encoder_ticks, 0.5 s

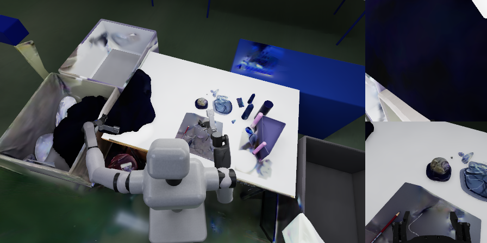R joints -9 12 3 -125 10 61 6, 466 -219 169, 80 13 -59, 14 -99 -2, 70. L joints -25 43 5 -52 70 -36 -27, 572 515 65, 72 -5 -69, -64 35 -69, 0. Camera -184 -16 1363, 48 -3 -88, -4 -100 2
1947,2186,2084,626,2164,2744,2111,70,1769,2539,2109,1460,2844,1639,1739,0

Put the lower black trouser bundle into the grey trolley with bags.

1947,2186,2084,626,2164,2744,2111,70,1651,2526,2174,1594,2918,1615,1815,0
